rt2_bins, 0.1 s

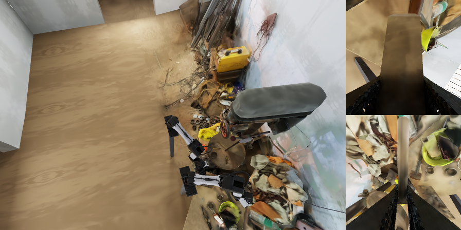R 392 -428 88, 42 -1 -91, -87 -27 -41, 19. L 195 -190 -151, 15 -76 -63, 25 -59 77, 61. Camera -166 -408 1599, 13 48 -87, 96 -27 0

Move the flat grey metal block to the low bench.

0 128 128 128 128 128 128 255 131 128 128 128 126 130 200
